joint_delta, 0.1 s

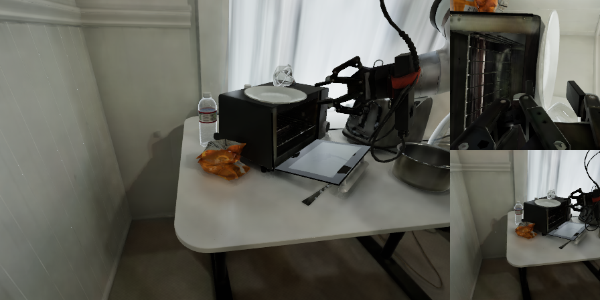R joints 15 6 9 -140 144 137 -72, 531 323 234, 61 73 -30, 19 24 95, 39. Camera 18 666 366, 87 -16 -46, -18 -98 1

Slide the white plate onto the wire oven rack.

R508541505543512514489501
